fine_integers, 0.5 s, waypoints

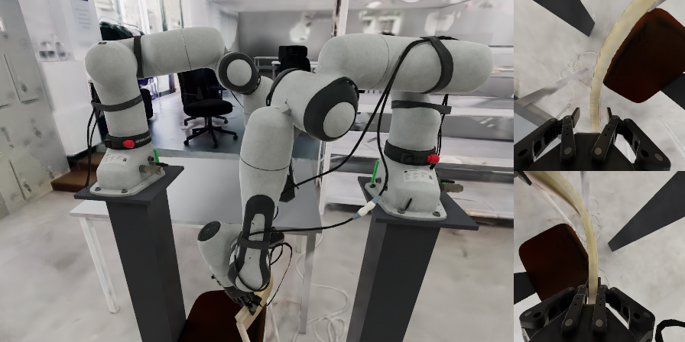R -143 12 704, 14 -28 -95, -46 -87 18, 17. L 122 11 722, 31 -2 -95, -53 83 -19, 61. Camera -756 -96 1476, 90 13 -42, 14 -99 0
-14259,1221,70447,28055,-6686,3029,1706,12232,1147,72205,-8293,27191,-1639,6146

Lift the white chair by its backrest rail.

-14536,263,71140,27855,-6688,3060,37,12742,1277,70395,-8271,27309,-1408,6166
